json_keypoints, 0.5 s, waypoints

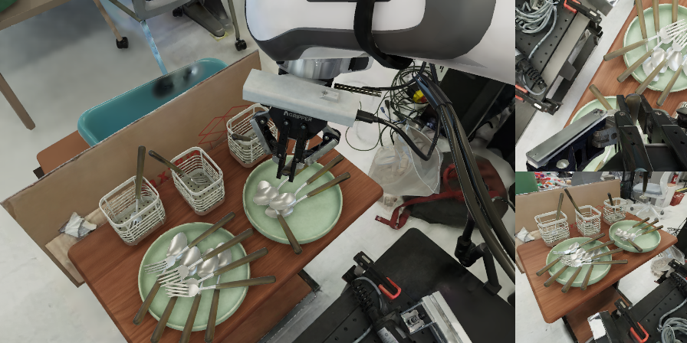R 492 -18 261, -21 34 -92, 84 54 1, 15. Camera 236 252 822, 42 -35 -84, -64 -77 0
{"arm": {"points": [517.5, -58.5, 370.8, 477.5, -27.1, 260.7, 506.8, -8.2, 260.9]}}

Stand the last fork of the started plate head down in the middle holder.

{"arm": {"points": [610.5, -66.3, 397.7, 595.3, 25.4, 321.1, 615.3, 26.6, 321.2]}}
